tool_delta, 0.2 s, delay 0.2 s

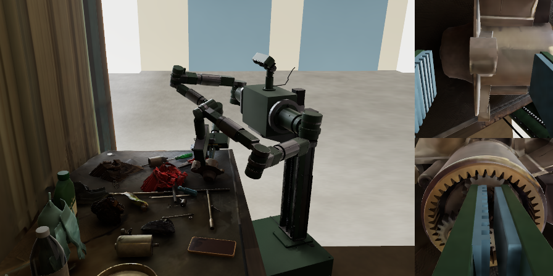R 17 736 1716, -13 51 -85, -97 11 22, 5. L -15 690 1606, 8 89 45, 15 -46 88, 50. Camera 818, 0 34 94, 100 0 0

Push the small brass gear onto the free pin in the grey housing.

R500499504500500500499 L500500500500500500501
